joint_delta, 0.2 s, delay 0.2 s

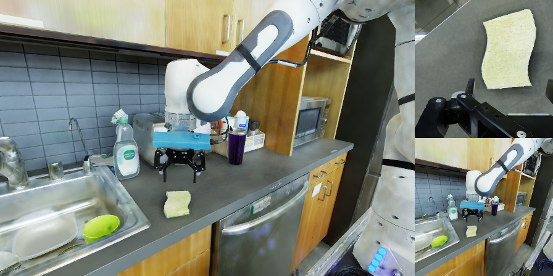R joints 22 12 15 -126 -9 139 78, 448 336 195, 5 -1 -100, 58 82 2, 84. Camera -28 616 494, 75 -60 -28, -62 -79 4

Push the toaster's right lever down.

R452452494484509511353441
